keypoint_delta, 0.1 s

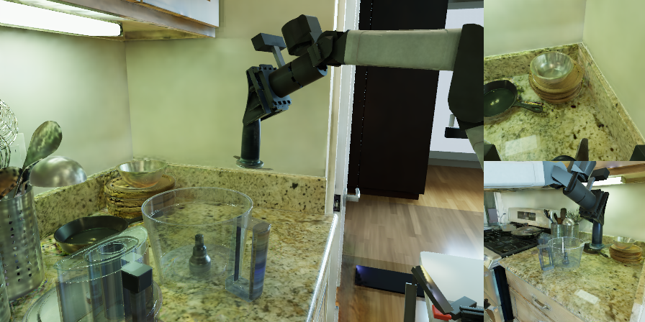R 23 102 806, -74 44 51, 57 1 82, 35. Camera 378, 0 24 97, 100 0 0

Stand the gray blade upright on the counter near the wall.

R513500526518495531478494474
